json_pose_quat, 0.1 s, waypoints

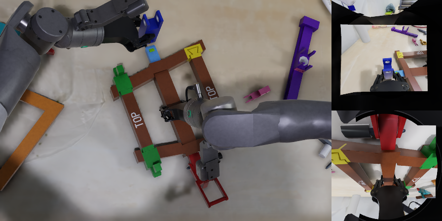R 392 26 18, 32 14 -94, -39 92 0, 34. L 556 97 58, 33 -80 -50, -92 -38 0, 26. Camera 178 198 848, 24 -18 -96, 1 -98 18
{"right": {"position": [0.392, 0.026, 0.018], "rotation": [0.174, -0.193, 0.965, 0.036], "gripper": 0.034}, "left": {"position": [0.556, 0.097, 0.058], "rotation": [0.275, 0.720, -0.483, 0.415], "gripper": 0.026}}

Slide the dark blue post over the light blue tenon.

{"right": {"rotation": [0.169, -0.194, 0.966, 0.035], "gripper": 0.022}, "left": {"position": [0.550, 0.096, 0.055], "rotation": [0.274, 0.719, -0.488, 0.412], "gripper": 0.014}}
